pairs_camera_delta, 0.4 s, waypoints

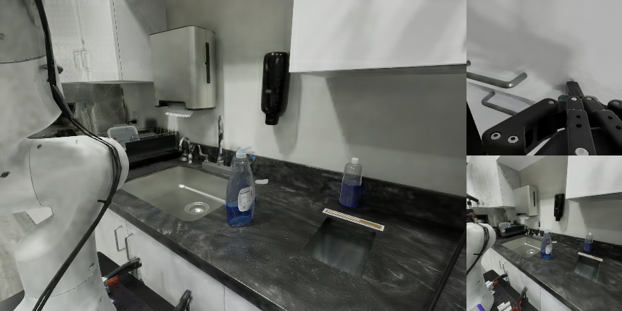R 411 -407 322, 69 27 68, 32 -95 4, 0. Camera 558, 1 -96 -27

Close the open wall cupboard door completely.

position x=+22 y=+7 z=+12 rotation rx=+1.4 ry=-0.2 rz=+0.1 grip=+1
